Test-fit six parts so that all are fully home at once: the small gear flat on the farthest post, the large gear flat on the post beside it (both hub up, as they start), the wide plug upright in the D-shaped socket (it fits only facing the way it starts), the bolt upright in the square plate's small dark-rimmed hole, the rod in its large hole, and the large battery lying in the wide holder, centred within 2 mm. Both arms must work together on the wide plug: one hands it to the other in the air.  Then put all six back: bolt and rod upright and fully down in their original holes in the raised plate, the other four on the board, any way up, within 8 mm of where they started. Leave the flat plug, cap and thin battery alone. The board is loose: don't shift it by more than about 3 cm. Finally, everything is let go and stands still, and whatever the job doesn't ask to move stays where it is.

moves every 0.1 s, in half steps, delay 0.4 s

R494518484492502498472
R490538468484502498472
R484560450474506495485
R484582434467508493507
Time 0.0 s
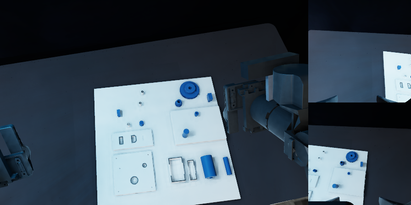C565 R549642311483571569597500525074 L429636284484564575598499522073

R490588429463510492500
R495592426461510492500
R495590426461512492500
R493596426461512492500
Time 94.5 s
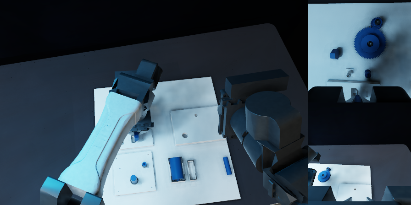C565 R541637312487554583598498517027 L489686311490598517599508511009

R519522492478492496500 L496506499
R518520494480494497500 L501506498
R518520494482496497500 L501504498
R518518494482496497500
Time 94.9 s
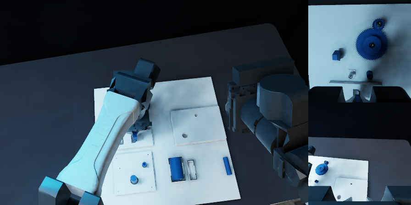C565 R545638312485561578598497521027 L487686311491598517599508511009

R516518494482496497500
R510518494486496498500
R504520493488498499500
R503522490488498499500
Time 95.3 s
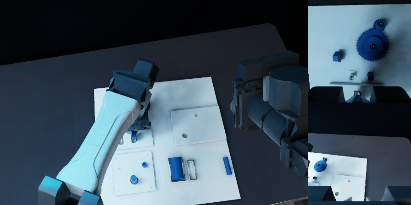C565 R547638312484564575597497523027 L487686312491598517599508510009

R504520493488498499500
R504520493488500499500
R503516495490500499500
R501510496
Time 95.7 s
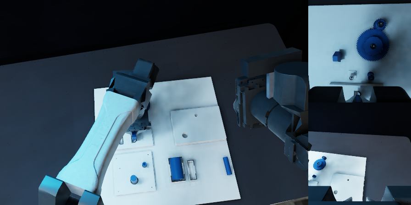C565 R549638313484566574597497524027 L487687311491598517599508510009

hold
hold
R501496502
hold
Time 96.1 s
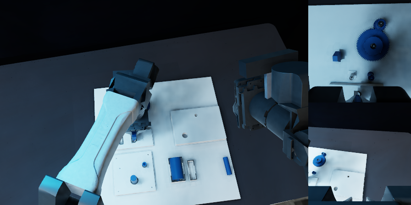C565 R549641312483570570597498525027 L487687311491598516599508510009

hold
hold
hold
L501504498
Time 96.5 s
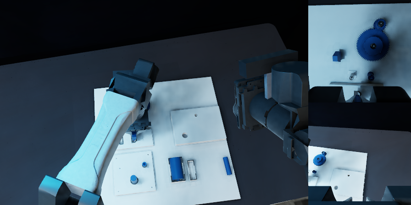C565 R549640312483570570597498525027 L487687311491598516599508510009

L499508496498502501492
L501510498
L499508502498502501492
L499508502
L499508502
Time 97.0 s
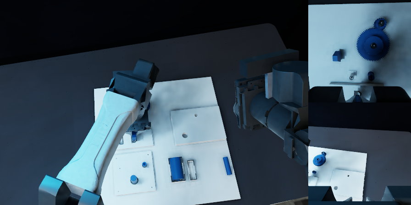C565 R549640312483570570597498525027 L487687311490598515599508510009

L499508502498500501492
L500512500
L500500500500500500492
hold
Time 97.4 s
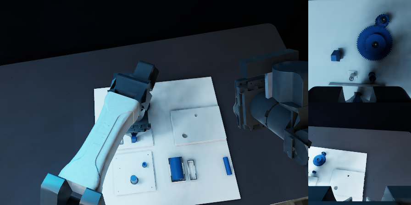C565 R549640312483570570597498525027 L487689310490598514599509510009

hold
hold
L501500502
L503498505
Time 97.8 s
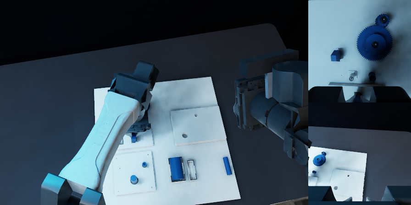C565 R549640312483570570597498525027 L487689310490598514599509510009

L502496507502500499492
L504494509
L503492511
L505490514505500497492
L506488516507500498492
L508486517507500498492
L510484517509500496492
L508482519509500496492
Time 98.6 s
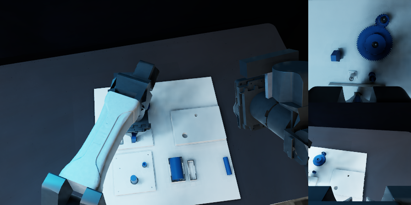C565 R549640312483570570597498525027 L487689311490599514599509510009

L506482516509500498492
L504482516507500498492
L504488516507500498492
L504494516507500498492
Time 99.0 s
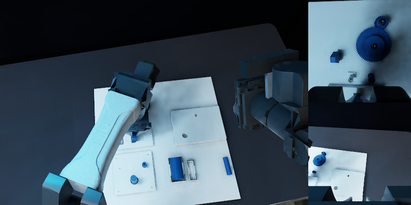C565 R549640312483570570597498525027 L487689311490598515599509510009

L507494514507500498492
L505498512509500496492
L503500511514500495492
L503498511516500494492
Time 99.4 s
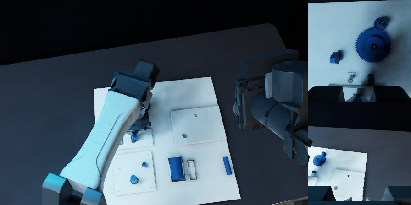C565 R549640312483570570597498525027 L487689312490598515599509510009

L506490510516500494492
L506492510514500493492
L504494507514500493492
L504494507514500493492
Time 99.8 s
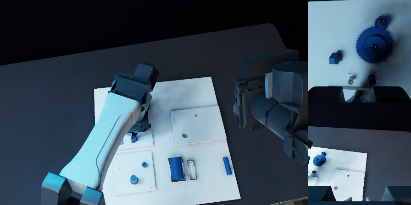C565 R549640312483570570597498525027 L487690311491598517599508510009

L503496505514500493492
L503496503514500495492
L503498503514500495492
L503498503509500496492
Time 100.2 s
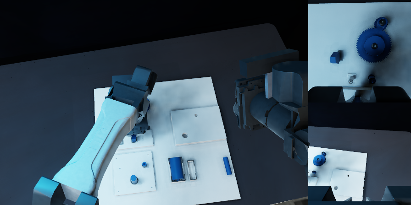C565 R549640312483570570597498525027 L487690311493597523599505510009

L501496502505500497492
L501496502
L501496502
L501496502
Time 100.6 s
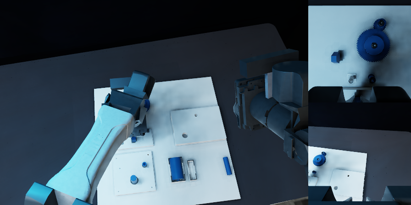C565 R549640312483570570597498525027 L487691311494596528599503511009

L501496502
L501496502
L503496503
R506490500500504500500 L503496503502500499526
R514476502500506500500 L503496503502500499526
R536486503499512502500 L501484502502500499523
R555498502498518501500 L515474506504500493500
R567518497495522503500 L519456505506502493500
R564526494495522503500 L519438505506502493500
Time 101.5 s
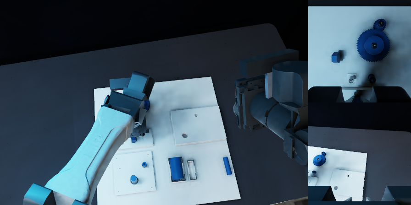C565 R549640312484570570597498525027 L486690311493596528599504511021

R540524490495514503500 L515418506505500495500
R517512492497506503500 L513404507507500496500
R500498494 L510398494512512495500
R495496495 L505400474516524496500
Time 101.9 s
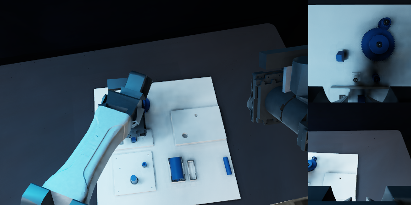C565 R560640314492570571599499513027 L485690310494596526599504510034

R497496495 L502408445518536494500
R497496495 L504412431524542494500
R497496495 L508424432531546492500
R499496496 L514438440534548490500
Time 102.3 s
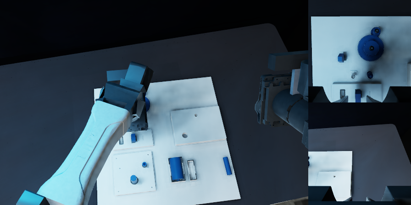C565 R562642313493571570599499510027 L486681311496596529600502507034

R499498496 L517452444536548489500
L516460446536548489500
L516466446537548487500
L518468455536544489500
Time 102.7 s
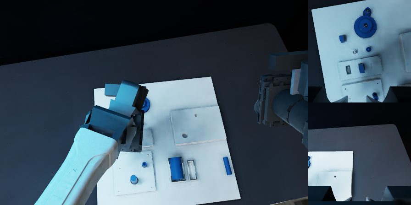C565 R562642313493571570599500510027 L484674296502594533600501490034

L518466478532536490500
L521476489527524491500
L519482497523516492500
L515490490519510492500
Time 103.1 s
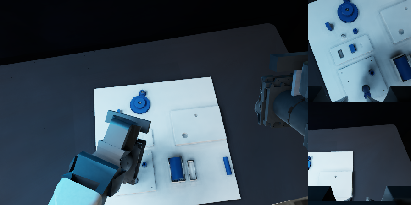C565 R562641313493571570599500510027 L483674280515590540594499466034

L513488491514508493500
L512478501514506493500
L513478512514504493500
L514482516514504493500
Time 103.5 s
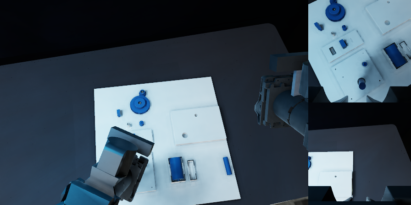C565 R562641313493571570599500510027 L484676276521588544590500457034

L514486516512504495500
L513490514511502497500
L514494516509502496500
L511496513509502496500
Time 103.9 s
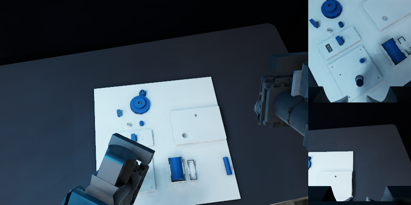C565 R562641313493571570599500510027 L485677275522587545590500456034

L509494513507502498500
L508490510507502498500
L508488510507502498500
L508486510507502498500
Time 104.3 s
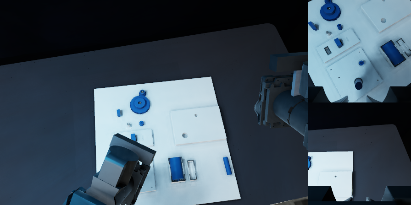C565 R562641313493571570599500510027 L486678276523586546590500455034

L506486508507502498500
L504488507
L505490505
L503490503
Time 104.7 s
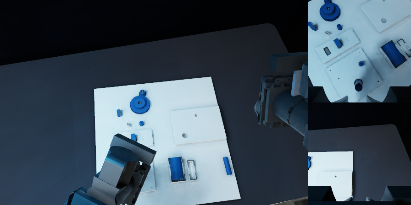C565 R562641313493571570599500510027 L486679276523585547590500455034

L501490502
L499492502
L499492502
L499492502
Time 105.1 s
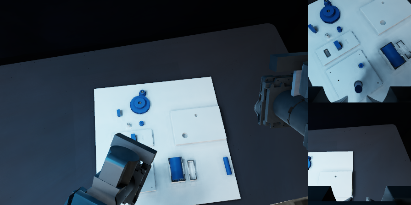C565 R562641313493571570599500510027 L487678277524584548589500455034

L499494502
hold
hold
hold
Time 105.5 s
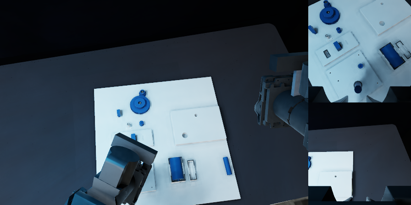C565 R562641313493571570599500510027 L487678277525584548589500454034

L503506505
L506514510
L507520512
L509528515
L507538512
L506542508
L503536503
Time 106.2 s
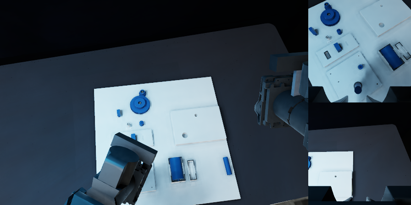C565 R562641313493571570599500510027 L487677278525583550589500454034

L502536501495500503500
L501538498493500502500
L501540498493500502500
L499542496493500502500
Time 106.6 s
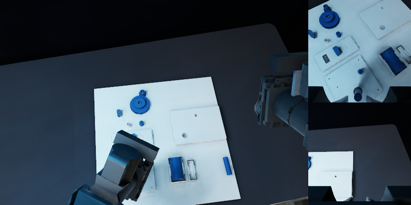C565 R562641313493571570599500510027 L488680280526582550589500454034

L500542494493500502500
L498540493493500502500
L498536493493500502500
L498530493493500502500
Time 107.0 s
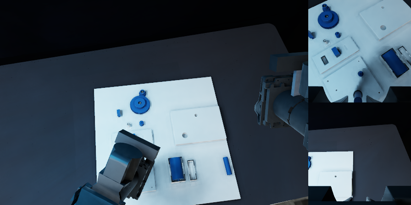C565 R562641313493571570599500510027 L489682281526582550589500454034

L498526493493500502500
L498526491493500502500
L498526491493500502500
L498526491493500502500
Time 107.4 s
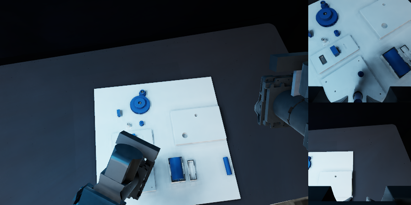C565 R562641313493571570599500510027 L489684281526583550589500454034

L498522491493500502500
L498514493
L501504496
hold
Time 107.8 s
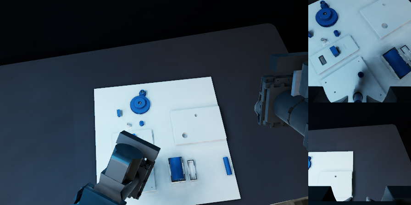C565 R562641313493571570599500510027 L489685281525583549589500454034

hold
L501500498500500500473
L501500498500500500473
L501500498500500500487
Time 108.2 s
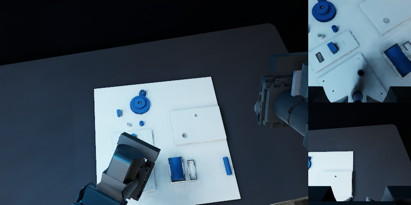C565 R562641313493571570599500510027 L489687280525584548589500454034

L501500498500500500495
L500500500500500500495
L500500500500500500495
L500496500
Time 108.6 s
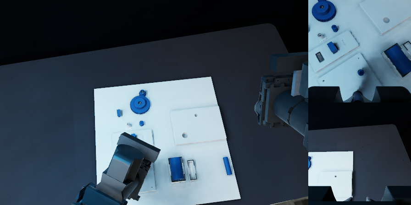C565 R562641313493571570599500510027 L489687280525584548589500454013

L500492500
L500488500
L500484500
L500480500
L500474500
L500464500
L500452500
L500444500
L500440500
L512426511500502500490
L522414520
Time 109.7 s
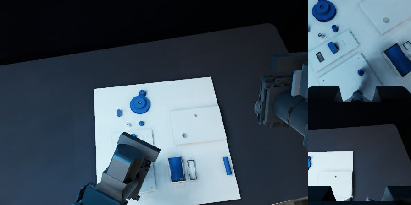C565 R562641313493571570599500510027 L488686280524585547589500454013

L541420540498504501490
L554444547493506504490
L551476542485504509490
L549494536483504510490
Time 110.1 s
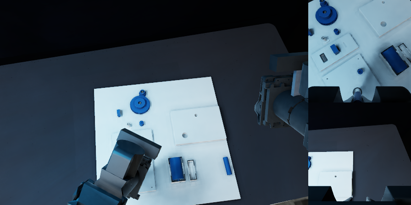C565 R562641313493571570599500510027 L489679280524585547589500454013

L548496537483504510490
L549490542487504509490
L554492547490504508490
L552496545487504509490
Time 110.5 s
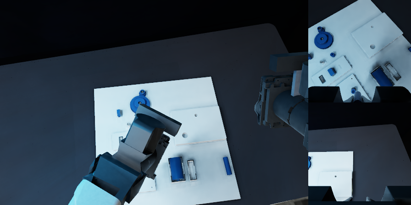C565 R562641313493571570599500510027 L501670291526586545586500450013

L550500544487502509490
L548510544487502509490
L544516538485504510490
L537518531485504510490
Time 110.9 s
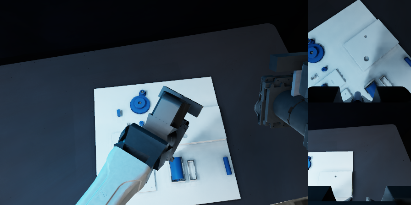C565 R562641313493571570599500510027 L511669300526588540584500446013

L525528521490502508490
L511534505490500508490
L503534497492500506490
L507528506
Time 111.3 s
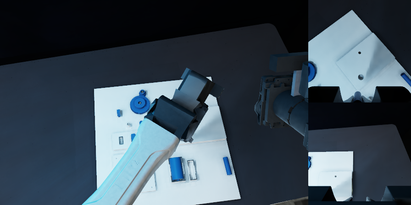C565 R562641313493571570599500510027 L522671310525589537583500444013

L504516507
L504512509
L502512509499500502490
L502514509
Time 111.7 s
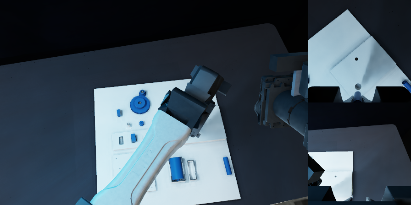C565 R562641313493571570599500510027 L525677311523592533582500443013

L502518509
L499520504498498501490
L499520504
L498520506
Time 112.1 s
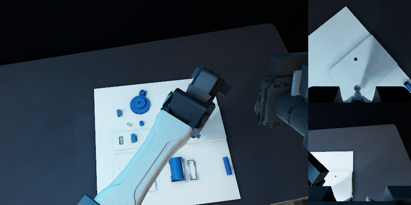C565 R562641313493571570599500510027 L525678311523592533582500443013

L499518504
L500512506
L500512506
L500512506
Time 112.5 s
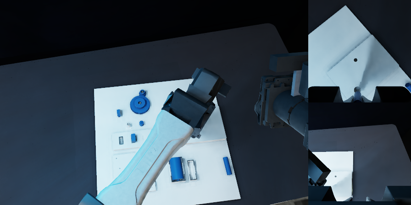C565 R562641313493571570599500510027 L525680311522592532582500443013

L500510506
L498510506
L498504506
L500496506
L500492506
L499494504
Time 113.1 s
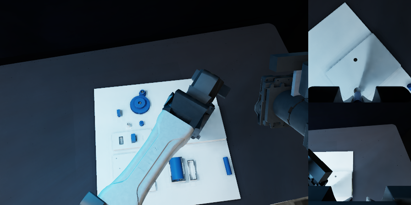C565 R562641313493571570599500510027 L525682311522593531582500443013

L499494504
L499494502
L500494500
L500494500
L500494500
L500496500
L500496500
L500496500
L500496500
L500496500
L500496500
L500496500
L500496500
L500496500
L500502500499502502490
L498508499
L498510499
L497518497497502503490
L497522497495502505490
L495522495495502505490
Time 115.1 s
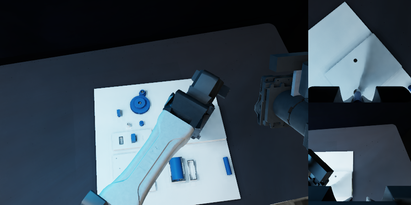C565 R562641313493571570599500510027 L526682312522592532582500443013

L495522495495502505490
L494526492495502505490
L494526492495502505490
L494526492495502505490
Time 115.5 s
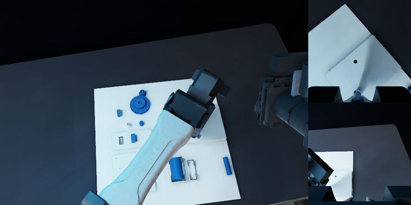C565 R562641313493571570599500510027 L526681313523592533582500443013

L494524492495502505490
L493520494495502505490
L495518497
L495516497
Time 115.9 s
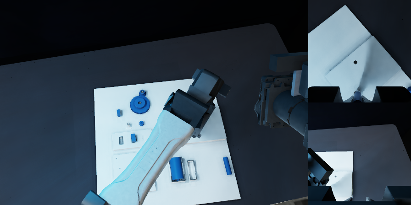C565 R562641313493571570599500510027 L526682312523592532582500443013

L497512495
L499504496
L499502498
L497502497
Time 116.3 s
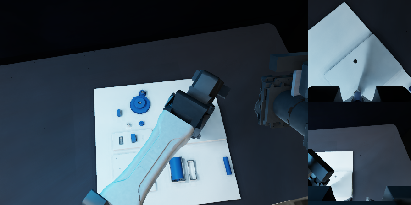C565 R562641313493571570599500510027 L525684312521593531582500443013

L497500497
L499498496
L499496496
L499496496
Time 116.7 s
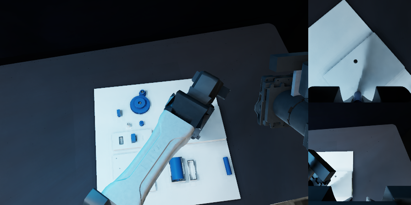C565 R562641313493571570599500510027 L525685312521593531582500443013

L497496497
L497498497
L497498497
L499498496
L499498498
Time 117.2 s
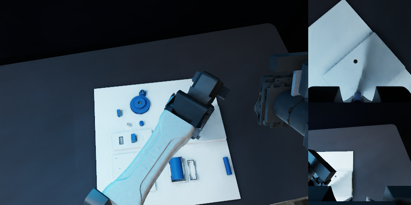C565 R562641313493571570599500510027 L525685312521593530582500443013

L499498498
L497498497
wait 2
L500502500
L501504502500500500490
L503504503
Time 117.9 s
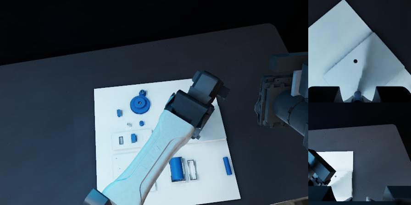C565 R562641313493571570599500510027 L525684312521593530582500443013

L503504505502500499490
L504504507
L506504510505500497490
L506506510
L506506510
L506502508
L504500507502500499490
L504498507
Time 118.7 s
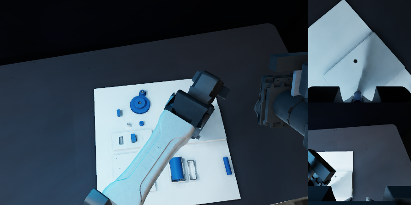C565 R562641313493571570599500510027 L525685312521593530582500443013

L504498507
L504498507
L504498507
L504498507
L505498505
L505500505
L505502505
L503502505
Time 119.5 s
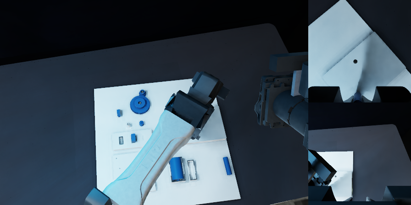C565 R562641313493571570599500510027 L525685312521593530582500443013

L503502505
L505500505
L505500505
L503500505
